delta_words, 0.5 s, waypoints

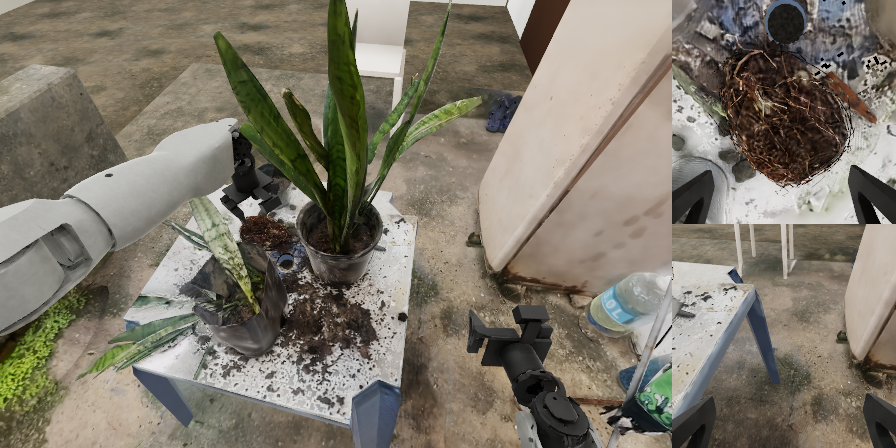R 309 610 281, 3 35 94, 100 0 -3, 89. L -203 621 570, 6 100 -2, -72 3 -70, 84. Base. Camera 743, 0 76 65, 100 0 0

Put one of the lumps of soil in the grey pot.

L left 9 up 9 away 5 tipright 1 open 1 B500500500
